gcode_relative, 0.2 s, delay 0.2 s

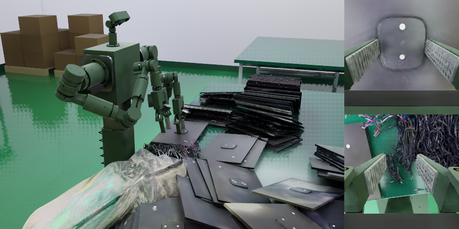R 316 -48 153, 20 -3 -98, -14 -99 0, 47. L 309 231 31, 11 1 -99, 0 -100 -1, 71. Camera 944 -1676 871, -32 88 -34, 94 34 0

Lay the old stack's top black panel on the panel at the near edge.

T1 G91 G1 X0.0 Y0.0 Z0.0 A0.0 B0.0 C0.0 S49.8
T2 G91 G1 X0.8 Y-0.1 Z-0.3 A-0.5 B0.1 C0.1 S82.2
